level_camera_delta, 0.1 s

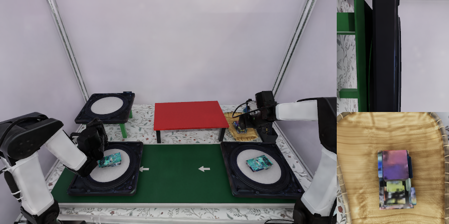R 382 575 646, -2 78 62, 100 0 3, 75. L -338 516 597, -28 1 96, -1 -100 1, 52. Camera 667, -1 60 80, 100 2 0

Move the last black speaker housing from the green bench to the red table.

R500498501501499500501 L499500510500509500501
